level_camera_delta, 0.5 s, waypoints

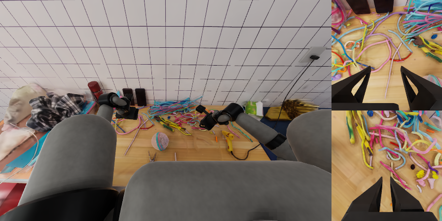R 227 550 409, -30 90 32, 72 -1 69, 19. L -221 498 438, 3 91 41, 100 1 -9, 74. Base. Camera 631, 0 71 70, 100 1 0

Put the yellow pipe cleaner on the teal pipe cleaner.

R408531482495467493501 L500500500500500500501
